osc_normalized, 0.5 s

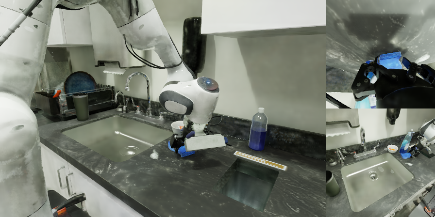R 540 -125 14, 32 35 -88, -73 68 1, 88. Camera -107 -454 405, 79 54 -28, 56 -83 -1

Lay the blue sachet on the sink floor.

[-0.002, 0.002, 0.000, 0.000, 0.000, 0.000, -1.00]
